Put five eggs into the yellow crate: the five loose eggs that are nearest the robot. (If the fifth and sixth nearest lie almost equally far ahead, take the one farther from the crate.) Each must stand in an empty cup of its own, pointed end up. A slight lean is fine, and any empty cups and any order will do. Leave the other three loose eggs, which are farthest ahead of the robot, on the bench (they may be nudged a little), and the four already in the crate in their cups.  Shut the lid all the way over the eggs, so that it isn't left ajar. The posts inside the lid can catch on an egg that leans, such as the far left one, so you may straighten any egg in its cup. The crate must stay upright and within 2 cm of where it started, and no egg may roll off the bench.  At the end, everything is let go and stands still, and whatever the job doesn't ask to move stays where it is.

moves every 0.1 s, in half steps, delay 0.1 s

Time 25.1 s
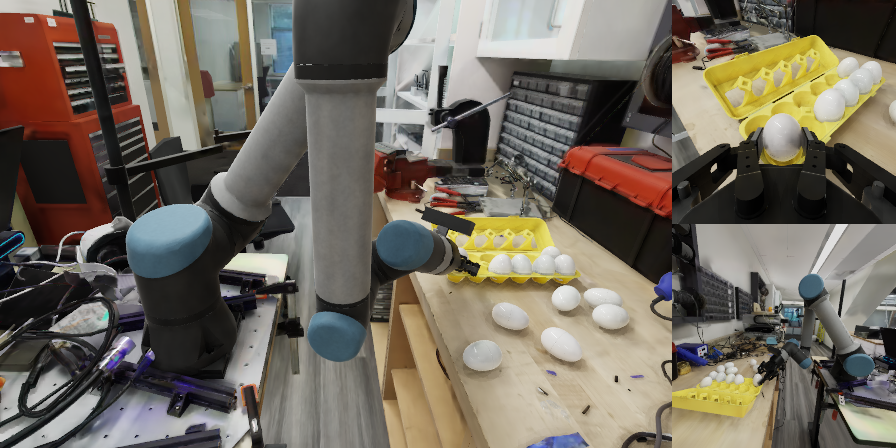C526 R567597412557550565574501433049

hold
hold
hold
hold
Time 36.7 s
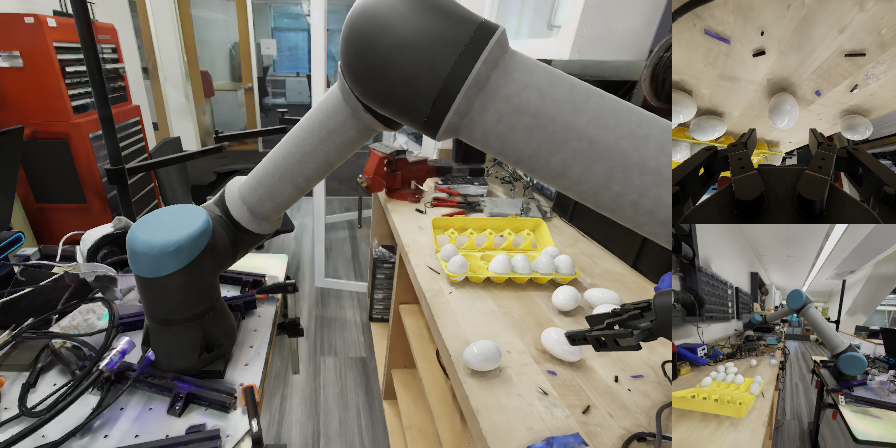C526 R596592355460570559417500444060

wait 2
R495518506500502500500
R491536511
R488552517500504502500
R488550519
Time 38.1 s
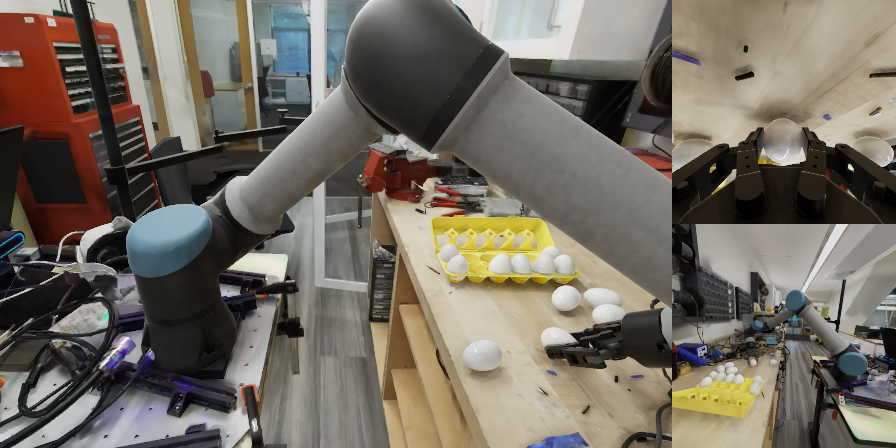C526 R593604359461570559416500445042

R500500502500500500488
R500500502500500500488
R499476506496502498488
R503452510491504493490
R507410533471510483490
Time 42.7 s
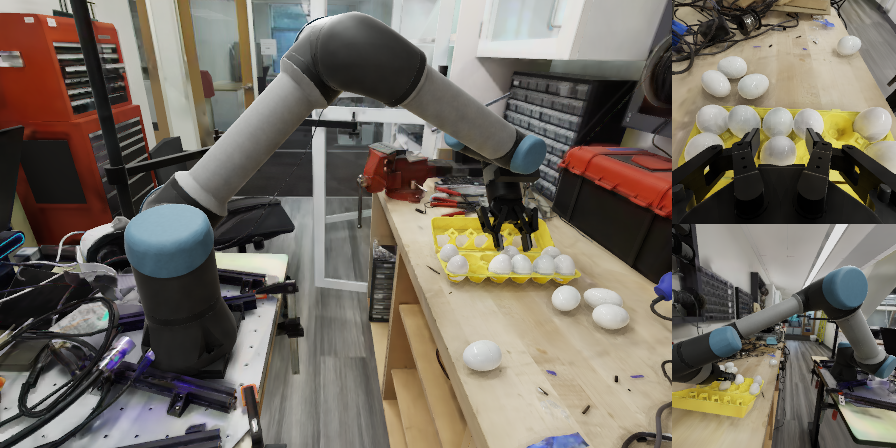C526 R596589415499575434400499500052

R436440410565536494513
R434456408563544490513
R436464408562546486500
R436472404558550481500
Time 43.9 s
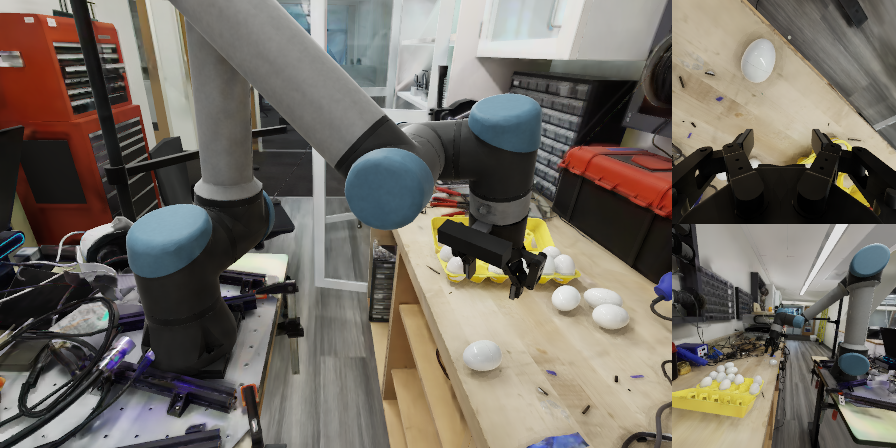C526 R562582365534590527438499578066

R457528424531556447500
R468534437522550452500
R473536447518544459500
R485532466511530473500
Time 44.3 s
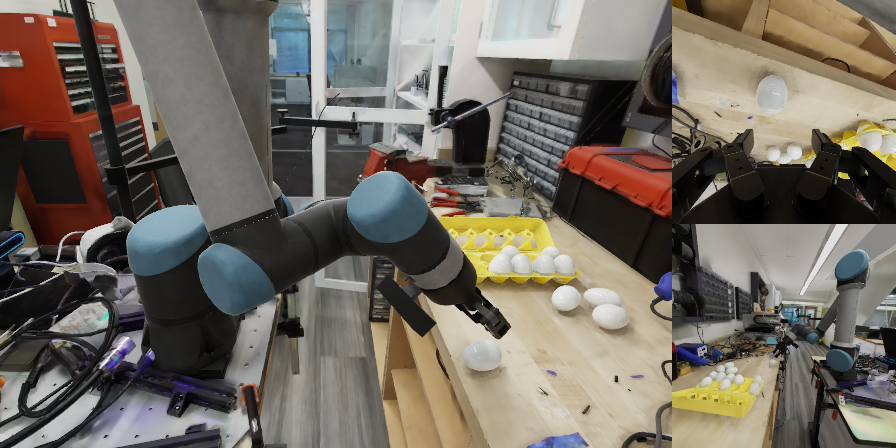C526 R555588353567570524466500594066

R492526479508520483500
R499514492503508492500
R498506496
hold
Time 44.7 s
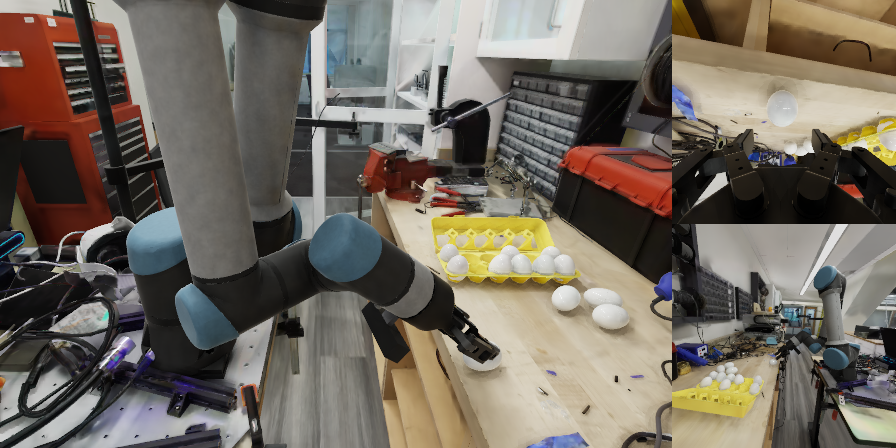C526 R554591350574564520474500597066

hold
hold
R508516501
R516534503500502500500
R524550506
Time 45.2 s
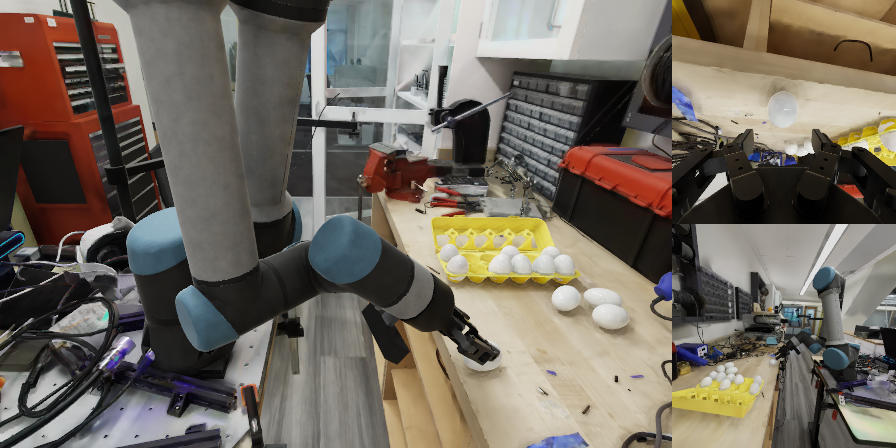C526 R556594350574564520474500597066

R524550506498504500500
R520542506
R514532503
R510520503
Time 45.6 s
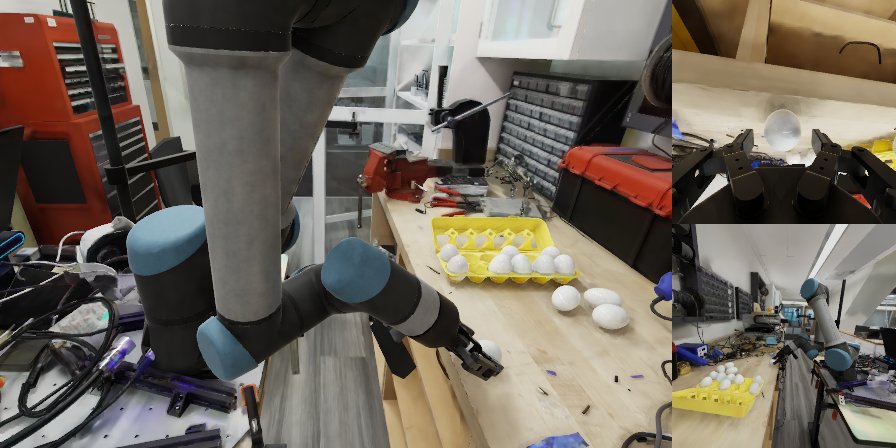C526 R559602351575564518476500597066

R508514501
R504506502500500500464
R502502500500500500464
R502500500500500500465
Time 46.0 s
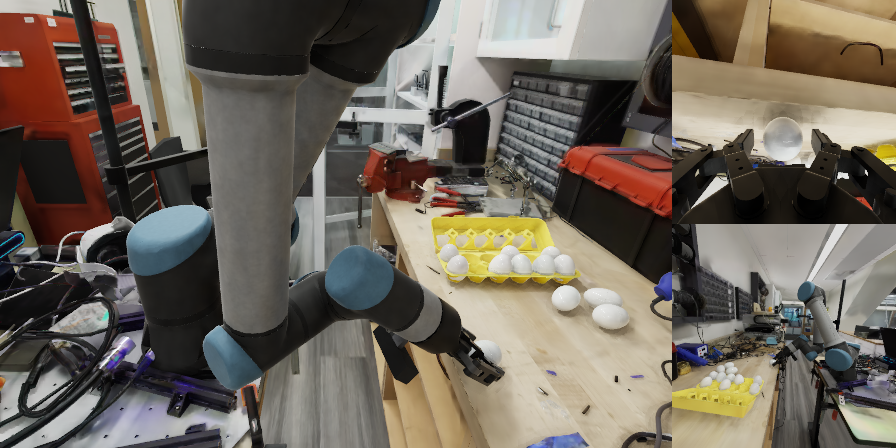C526 R560604352575564518476500597050

R502500500500498500480
R502500500500498500488
R500500500500500500488
R500500500500500500488
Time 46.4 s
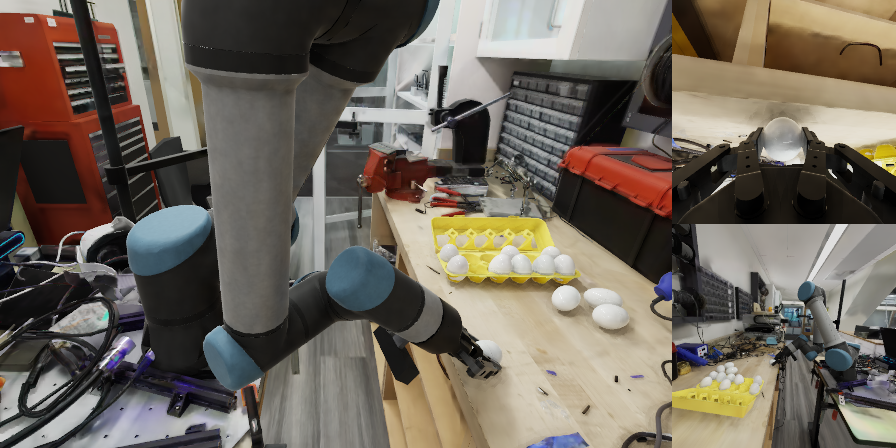C526 R560604351575564519476500597042

hold
hold
hold
hold
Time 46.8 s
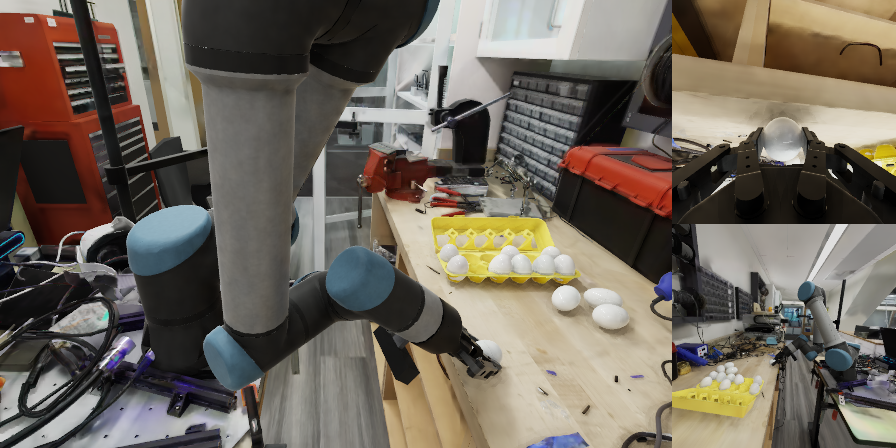C526 R560604352575564519475500597042

R501482508500500504490
R503462516497500508490
R510442545491502531490
R518436570485504551490
R526438591482506569490
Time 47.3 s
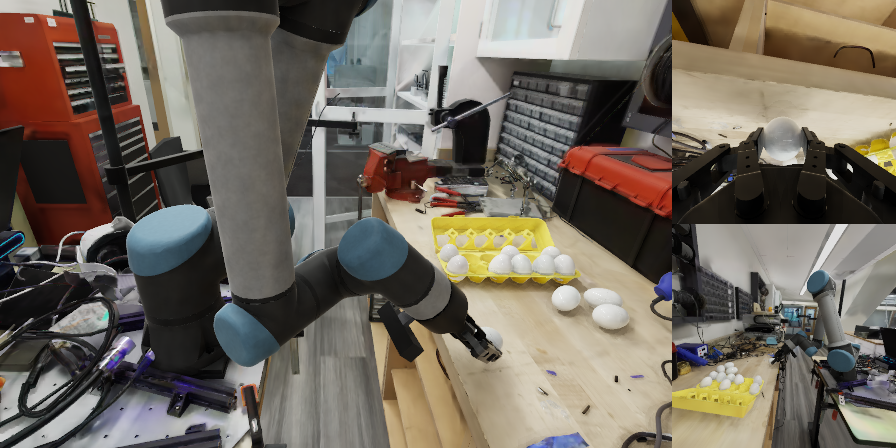C526 R561596358562577515477499597042

R530448593484506571490
R531462595485508571490
R533468599486510569490
R533478603486510569490
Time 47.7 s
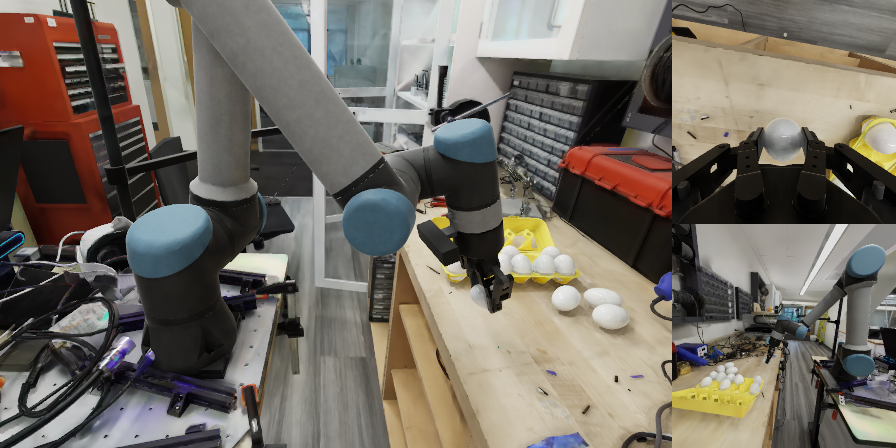C526 R566589376522597505482499598042

R535482606487510571490
R533490603489510571490
R533494601491510574490
R530502593491510574490
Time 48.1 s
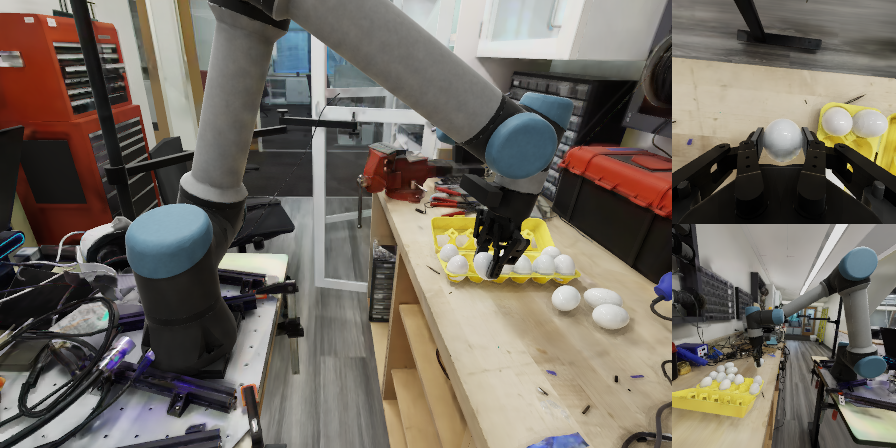C526 R572586394477597498488500599042

R528506587493510576490
R522512570494510566490
R519516560497510558490
R511518537499506538490
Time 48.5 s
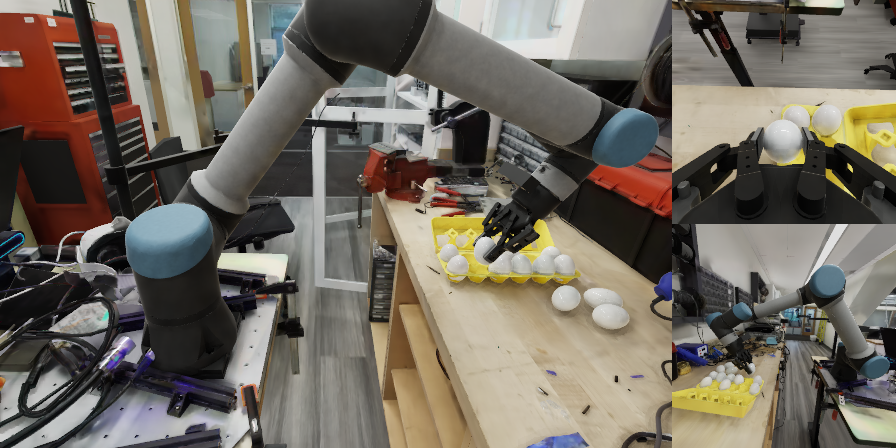C526 R576587408438578497495500600042

R508518525500504524490
R501512508499502510490
R501506506
hold
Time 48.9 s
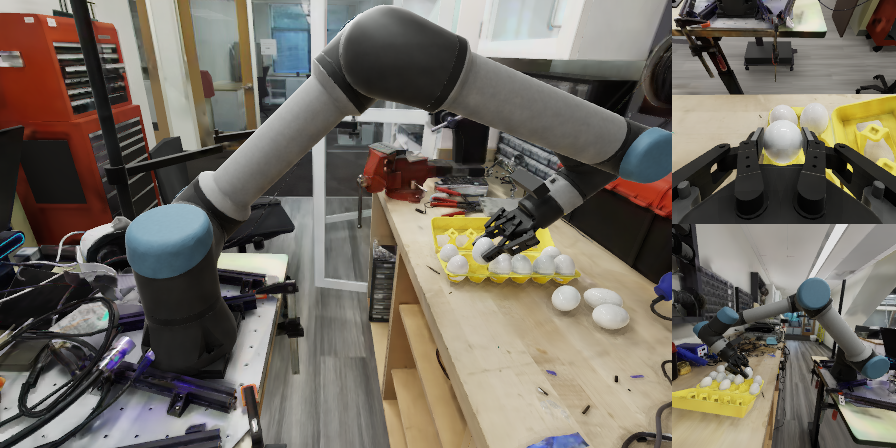C526 R577589411429571498497500600042

R502504502
R502504500
hold
hold
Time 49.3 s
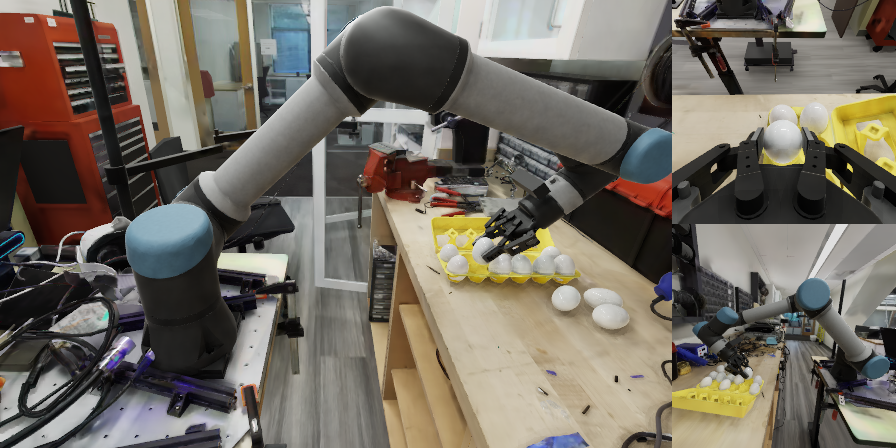C526 R577589411429571498497500600042

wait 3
R498512502
R496526502
R496534502
R496534502
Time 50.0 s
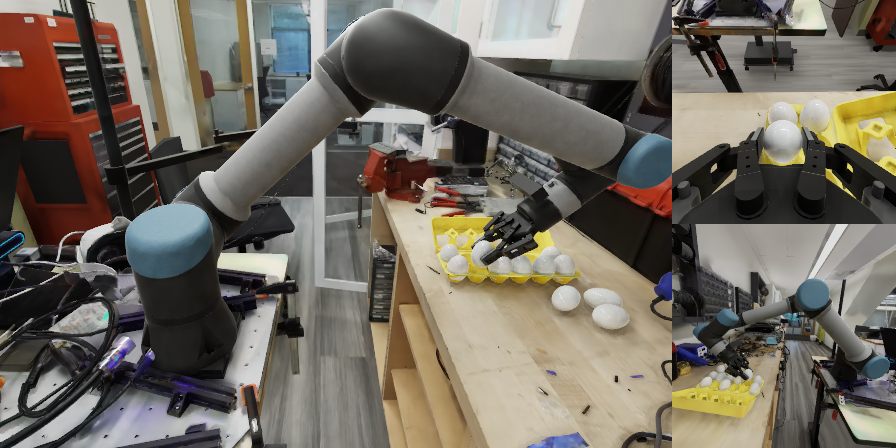C526 R577593411429571498497500600042

R498528502
R498522500
R498514500
R498508500
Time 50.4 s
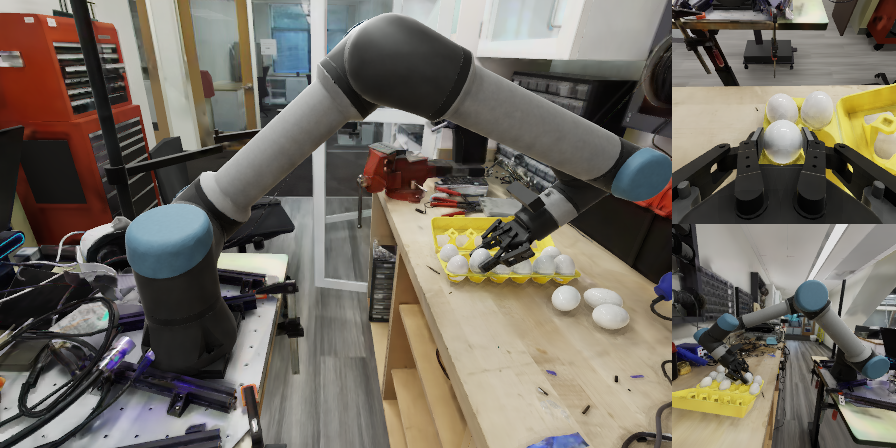C526 R577597411429571498497500600042

R498506500500498500514
R498504500500498500511
R498504500500498500511
hold
